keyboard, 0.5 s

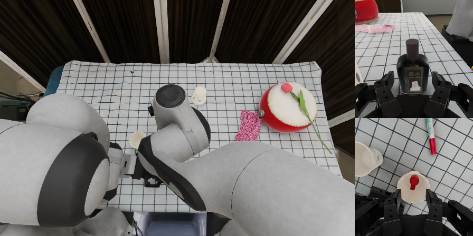R -18 715 194, -2 100 -2, 90 3 44, 43. L -29 810 70, 90 42 -9, -10 1 -99, 64. Camera 853, 1 94 35, 100 -1 0

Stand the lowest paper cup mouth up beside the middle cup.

R> d30 w25 k12 e45 j4 z42 L> a33 r95 w17
